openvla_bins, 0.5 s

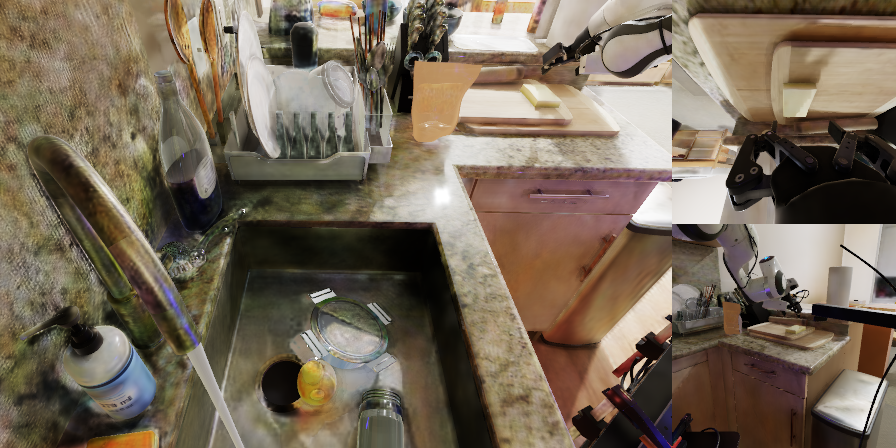R 600 -407 999, -4 16 99, -100 -2 -3, 89. Camera 489, 2 -74 -67

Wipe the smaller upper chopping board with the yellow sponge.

128 129 128 128 128 128 255
